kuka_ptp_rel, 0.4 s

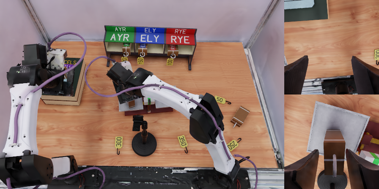R joints 55 124 113 -54 15 30, 309 82 130, 46 18 -87, 37 -93 1, 49. L joints 7 73 81 -69 7 12, 267 330 247, 50 -5 -86, -11 -99 -1, 74. Camera -164 16 965, 50 1 -86, 2 -100 0

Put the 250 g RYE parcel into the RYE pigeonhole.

R: PTP_REL {A1 0.02, A2 0.00, A3 -0.21, A4 0.22, A5 0.02, A6 0.11}
R: GRIP(14.5)
L: GRIP(73.6)
